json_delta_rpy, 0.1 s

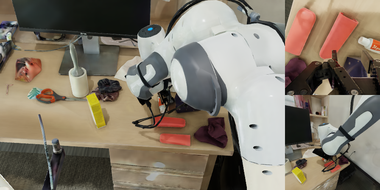R 643 69 77, 4 -20 -98, 97 26 -2, 46. Camera -137 266 936, 70 -10 -71, -14 -99 0

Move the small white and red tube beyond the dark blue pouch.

{"arm": {"position": {"x": 5.6, "y": 1.9, "z": 1.0}, "rotation": {"roll": -1.0, "pitch": 0.7, "yaw": 7.6}}}
